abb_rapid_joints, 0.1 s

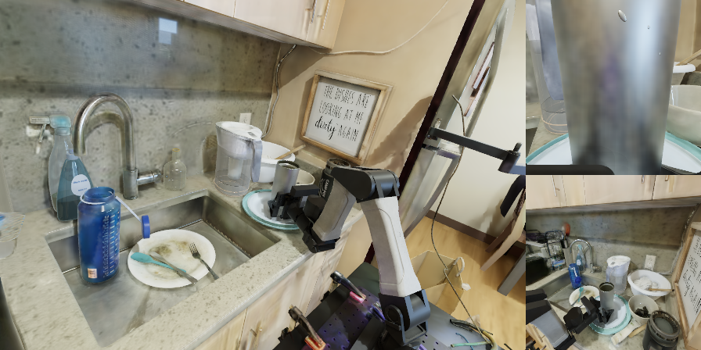R joints -20 131 48 88 0 0, 499 -183 38, 94 -34 10, -34 -94 0, 74. Camera 25 521 502, 58 -71 -40, -71 -68 17
MoveAbsJ [-20.2,130.7,48.5,88.0,-0.3,0.0], vmax, fine, tool0;
g_MoveTo 73.5;

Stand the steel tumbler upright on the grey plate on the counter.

MoveAbsJ [-20.2,124.8,43.5,85.5,-0.2,-0.1], vmax, fine, tool0;
g_MoveTo 74.0;
